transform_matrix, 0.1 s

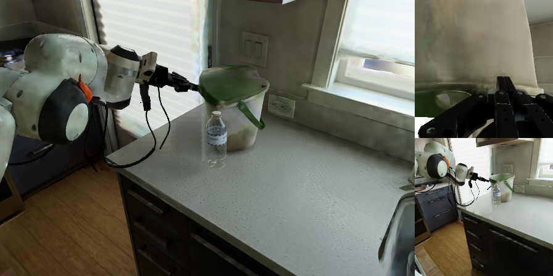R 836 218 184, 75 -52 -42, 57 82 0, 0. Camera 95 -484 638, 63 55 -55, 66 -75 0
matrix: -0.343 0.570 0.746 0.836 0.240 0.821 -0.517 0.218 -0.908 0.002 -0.419 0.184; gripper: 0.000

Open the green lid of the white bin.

matrix: -0.331 0.574 0.749 0.838 0.231 0.819 -0.526 0.215 -0.915 -0.001 -0.403 0.201
